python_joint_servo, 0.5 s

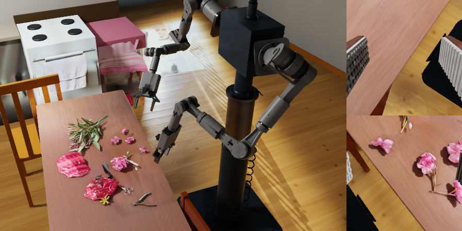R joints -100 74 89 -122 52 60 -25, 451 -220 166, 46 54 -71, 77 -64 1, 81. L joints 48 94 -50 -89 -33 87 -10, 470 125 125, 17 -26 -95, -83 -55 0, 60. Torso joints 309. Base. Camera 886 1384 1261, -29 -77 -56, -94 35 0
right.servo_j([-1.749, 1.297, 1.555, -2.134, 0.901, 1.054, -0.439])
right.gripper.move(0.081)
left.servo_j([0.839, 1.645, -0.876, -1.551, -0.575, 1.522, -0.168])
left.gripper.move(0.060)
torso.move(0.309)
base.move(0.000, 0.000, 0.000)

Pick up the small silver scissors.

left.gripper.move(0.061)
base.move(0.025, 0.002, 0.000)
